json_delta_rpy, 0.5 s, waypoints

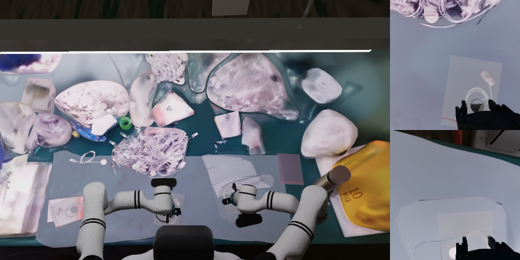R 289 -204 30, 17 4 -98, -22 98 0, 48. L 233 64 29, 0 -1 -100, 0 -100 1, 51. Camera 24 -42 1283, 44 0 -90, -1 -100 0

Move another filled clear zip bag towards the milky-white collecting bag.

{"right": {"position": {"x": 1.5, "y": -0.9, "z": 1.0}, "rotation": {"roll": 0.2, "pitch": -0.7, "yaw": 0.1}, "grip": 0.99}, "left": {"position": {"x": 0.7, "y": -0.7, "z": 1.4}, "rotation": {"roll": 0.0, "pitch": 0.0, "yaw": 0.1}, "grip": 1.00}}
